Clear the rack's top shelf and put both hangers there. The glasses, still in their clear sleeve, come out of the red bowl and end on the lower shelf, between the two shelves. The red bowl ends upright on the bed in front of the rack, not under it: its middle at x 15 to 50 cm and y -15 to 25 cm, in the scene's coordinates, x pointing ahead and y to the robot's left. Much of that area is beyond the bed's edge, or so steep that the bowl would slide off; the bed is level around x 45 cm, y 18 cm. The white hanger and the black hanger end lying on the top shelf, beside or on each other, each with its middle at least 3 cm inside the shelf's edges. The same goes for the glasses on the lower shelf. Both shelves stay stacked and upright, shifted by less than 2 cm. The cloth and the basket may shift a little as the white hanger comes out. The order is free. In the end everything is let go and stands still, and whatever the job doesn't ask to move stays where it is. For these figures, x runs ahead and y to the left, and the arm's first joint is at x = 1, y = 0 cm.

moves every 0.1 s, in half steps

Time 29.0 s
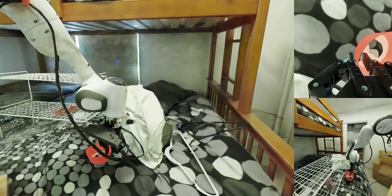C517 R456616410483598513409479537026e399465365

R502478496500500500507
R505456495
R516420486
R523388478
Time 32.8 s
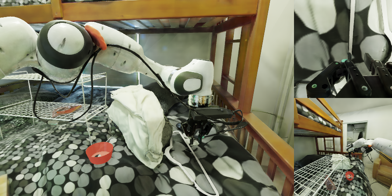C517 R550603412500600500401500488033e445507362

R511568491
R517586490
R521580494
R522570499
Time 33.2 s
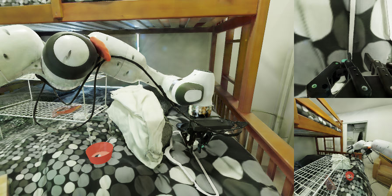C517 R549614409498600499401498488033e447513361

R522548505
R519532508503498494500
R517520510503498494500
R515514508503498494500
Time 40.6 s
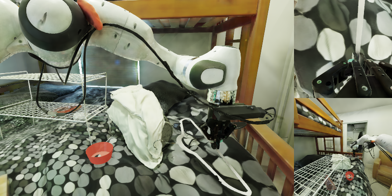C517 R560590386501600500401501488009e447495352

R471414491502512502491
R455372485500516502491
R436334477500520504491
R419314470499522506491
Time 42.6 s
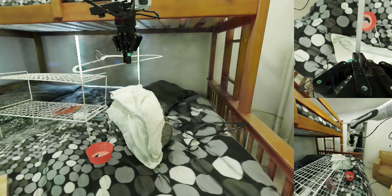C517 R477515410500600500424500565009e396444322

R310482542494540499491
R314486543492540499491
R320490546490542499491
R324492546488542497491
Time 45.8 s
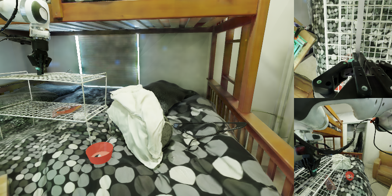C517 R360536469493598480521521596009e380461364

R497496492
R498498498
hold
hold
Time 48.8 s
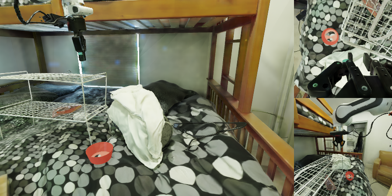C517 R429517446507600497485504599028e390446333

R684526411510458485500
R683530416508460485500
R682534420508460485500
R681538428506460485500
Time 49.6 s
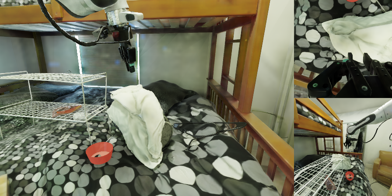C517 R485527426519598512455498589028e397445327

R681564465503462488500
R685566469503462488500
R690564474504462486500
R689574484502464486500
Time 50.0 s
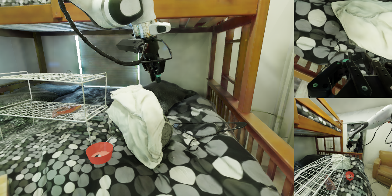C517 R511537420521596519442496582028e405449335

R684586493502464486500
R666612511501464488500
R650634527501466490500
R619654546503468494500
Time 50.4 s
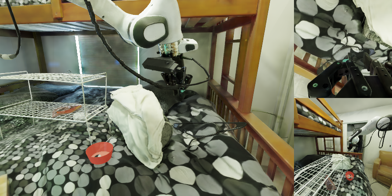C517 R533552418522594524432497574028e418459345

R598666560502472496500
R577666567504474496500
R564662570504476496500
R553640565504478498500
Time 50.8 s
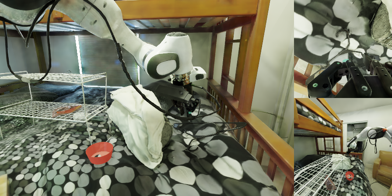C517 R541578425519594527426496567028e432474354

R548622558504480498500
R543590547504484496500
R540566539504486496500
R531536528504488496500
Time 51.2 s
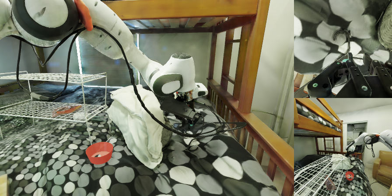C517 R544592430518594529424495565028e438486357

R524514521504488496500
R518500514502490496500
R513494510502490496500
R509496509502490498500
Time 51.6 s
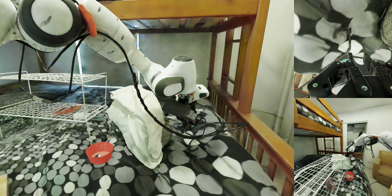C517 R546594432518594530423495564028e440489358

R507498507502490498500
R505500505500492498500
R504502500
hold
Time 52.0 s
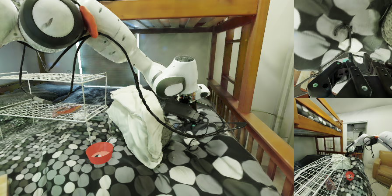C517 R548594433518593531421495561028e441490357

hold
hold
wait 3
R502522504
R505542509500498502500
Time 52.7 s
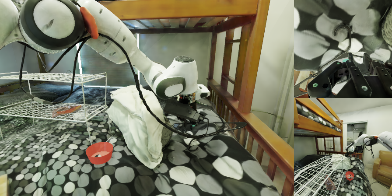C517 R547595433518593531420495560028e441491358

R510574515500496502500
R518598522500494500500
R523606525500494500500
R529606528500494498500
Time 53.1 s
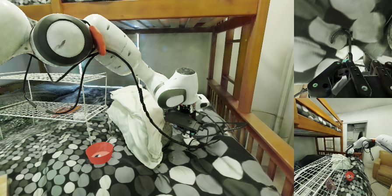C517 R548608435515594531419494558028e445500359

R529586528500494496500
R527566525
R524544521
R520528518
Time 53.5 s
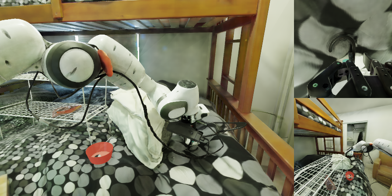C517 R550618438515593532418493557028e447511360

R516518514
R513512510
R509510505
R507512505
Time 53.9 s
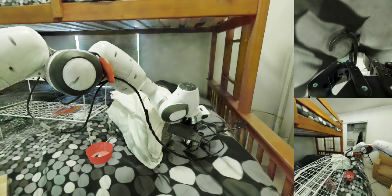C517 R551620440516593533418494556028e448516360

R506508503
R504506500
R502504500
R500504498
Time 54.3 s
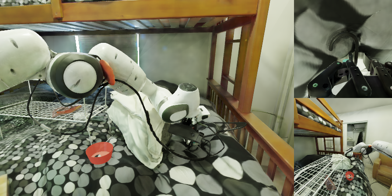C517 R552620440516593533417494556028e448517360

R500504498
R500504498
R500504498
R500504498
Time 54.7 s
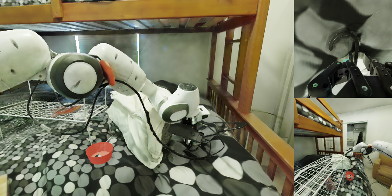C517 R552621440516593533417495556028e448517360

R500504498
R500504498
R500504498
R500504498
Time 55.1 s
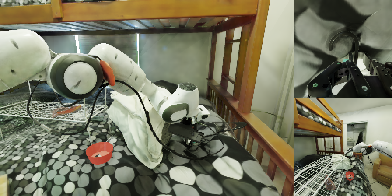C517 R552621440516593532418495556028e448517360

R500504498
R500504498500500500472
R500502498500500500472
R500502498500500500476
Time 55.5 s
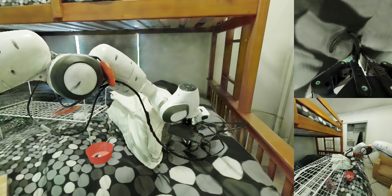C517 R552622439516593532418495557011e448518360

R502496502500500500485
R500492504500500500493
R500492504500500500493
R496474500500500500493
R493456495
R490422485
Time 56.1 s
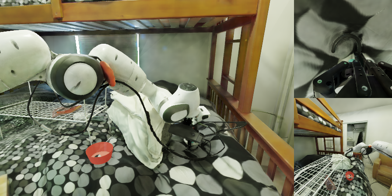C517 R552620440517593532418495557007e448517360

R485394472
R485362456
R483340442
R477344437
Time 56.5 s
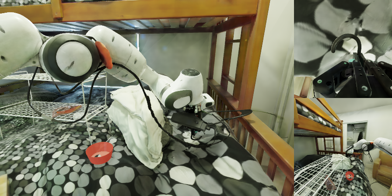C517 R556603437519593533418496557007e447506358

R473356436497498506493
R468388446497498506493
R465416456497498506493
R463452468497498506493
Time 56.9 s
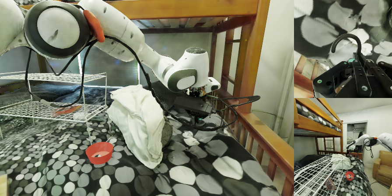C517 R556585432518593533418496558007e445493354

R467476476
R470492482
R472496485
R476494485
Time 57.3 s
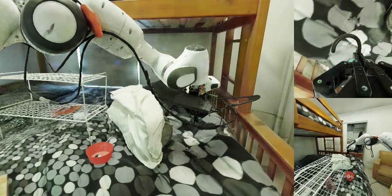C517 R555585431517593532418495558007e445491353

R477490487
R479490488
R481496488
R483506490
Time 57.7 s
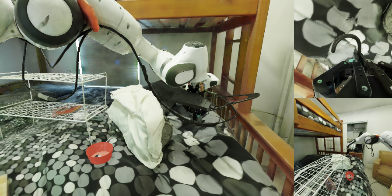C517 R553582430517593532418495558007e443488352

R489512491
R496514496
R504510498
R508504503
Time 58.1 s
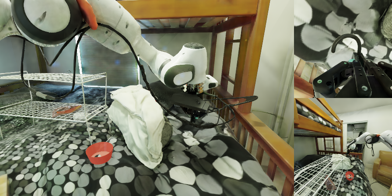C517 R551584429515594531418494557007e443486352

R509500505
R509498507
R507500507
R507500505
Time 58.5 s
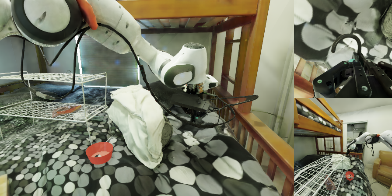C517 R552583429516594532418494557007e443486352

R505502505
R506502503
R506502503
R506502503
R506502503
R506502503
R504504502
R504504502
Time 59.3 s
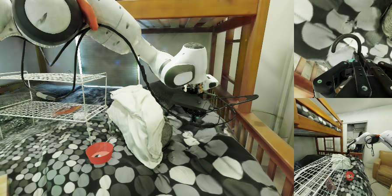C517 R552583429516593532418495557007e443487352

hold
hold
hold
hold
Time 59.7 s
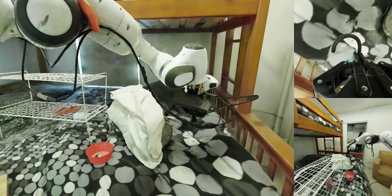C517 R553584429516593532418495557007e443487352

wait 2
R496498498
R496498498
R492476497
R488454497498498502493
R479408493497494506493
R467366488495492509493
R457328485495492511493
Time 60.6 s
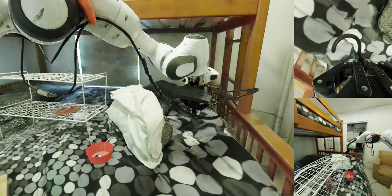C517 R552573430514594532416494554007e442484351

R452308480495492511493
R436306480494492513493
R421314483492492515493
R394336490492490517493
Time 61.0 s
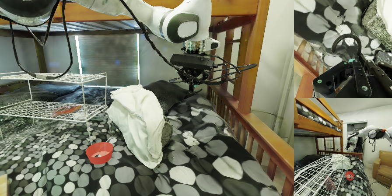C517 R545544429507595531413491549007e436474347

R373354497492490517493
R347386502492490517493
R328410506490490517493
R308438506490488519493
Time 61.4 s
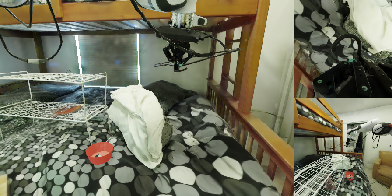C517 R526525432498595530411485543007e428464344

R294458504488488519493
R289468500488488517493
R287472495488490517493
R287474493488490517493
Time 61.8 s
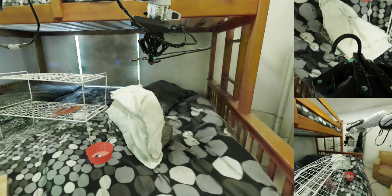C517 R499519437487596526409479535007e417456340

R288474492490492515493
R289476494490492515493
R291478496492494513493
R291482500492494513493
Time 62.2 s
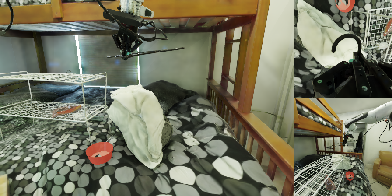C517 R470514440480596520408475530007e405449336

R292486504494496513493
R292490508494496513493
R295494511496498514493
R297498513497500512493
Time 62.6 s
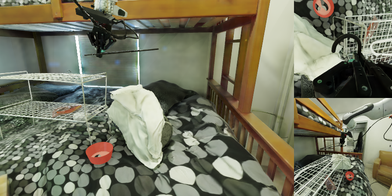C517 R441512445474595517408471525007e396446332

R301500513497500510493
R305504518497502508493
R308508524499504506493
R311510528499504506493
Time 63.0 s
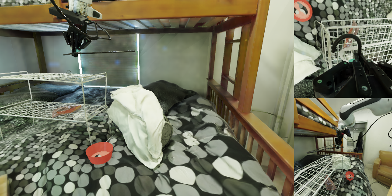C517 R412511450471595514408468523007e389445329

R313514531501504506493
R317514533501504506493
R319514533501506506493
R323512534499506506493
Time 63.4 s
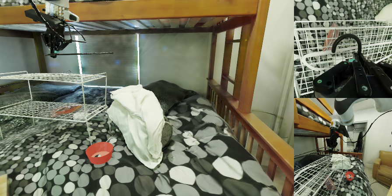C517 R385512457469594513408467521007e385445329

R325512536499506506493
R347522535499506506493
R367530535499504506493
R412562528498504504493
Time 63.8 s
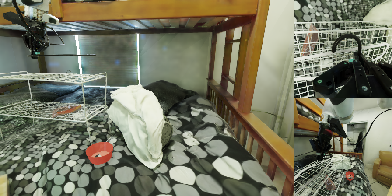C517 R361515461467593513409465521007e383445332

R447588522498506502493
R478604516498506502493
R493608507498506500493
R498590500
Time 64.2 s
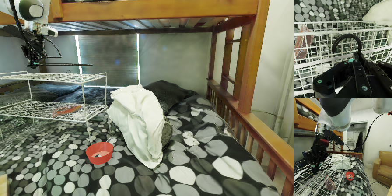C517 R356527464465593512410463522007e384446337

R498570496
R499542494
R499522494
R499512494
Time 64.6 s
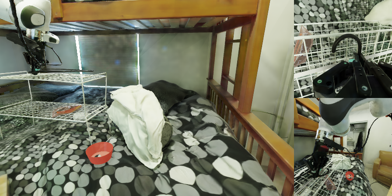C517 R356533464465593512410463524007e385447338

R499508494
R499508494
R499508492
R499508492
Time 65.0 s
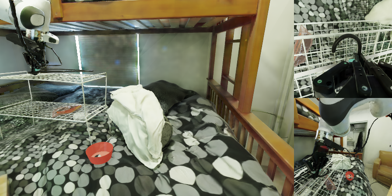C517 R356534464465593512410463523007e385447338

R501506492
R503502492
R505498493
R505496495
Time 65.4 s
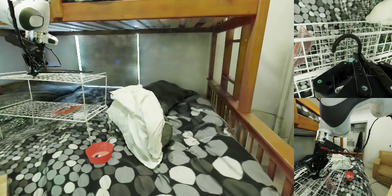C517 R356535463466593513410464523007e384447338

R504496496
R504498498
hold
hold
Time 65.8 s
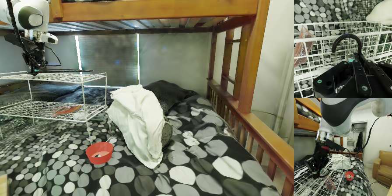C517 R356534463467593513409464523007e384447337

hold
hold
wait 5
R500500502500500500529
R498500502500500500529
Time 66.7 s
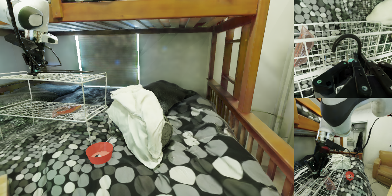C517 R356534463467593513409464523013e384447337

R498498502500500500528
R500498502500500500518
R508476499500500500509
R517454496
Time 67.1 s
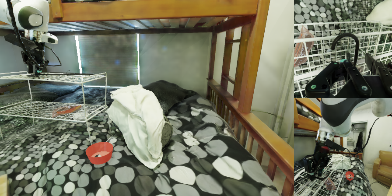C517 R356534463467593513409464523036e384446336

R531422479
R541396458
R548396415
R550404379
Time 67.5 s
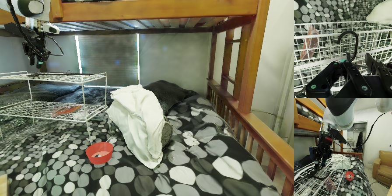C517 R363522459468594514409465523036e382445330

R545426358
R539446352
R529466369
R521480390
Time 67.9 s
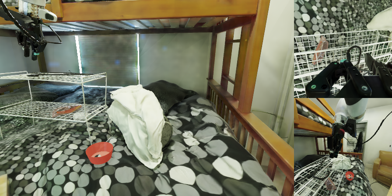C517 R370512442468594513409466523036e377443314

R509492425
R499500454
R493504473
R492506483497500506500
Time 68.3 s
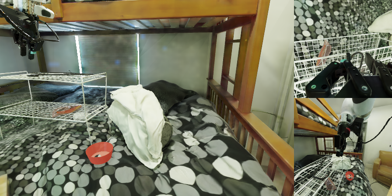C517 R371511436469594514409466523036e375443307

R491504487497500506500
R493502489497500506500
R495500489
R497498492
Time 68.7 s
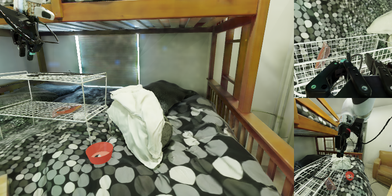C517 R370512435467593513409464523036e375443307

R498498496
hold
hold
hold
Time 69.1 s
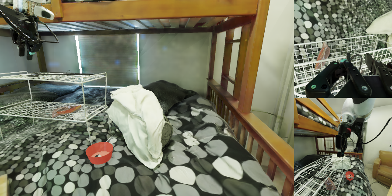C517 R370512434466593513410464523036e375443307

hold
hold
hold
hold
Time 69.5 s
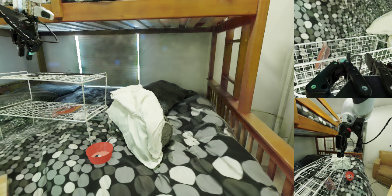C517 R370512434467593513409464523036e374443307

hold
hold
hold
hold
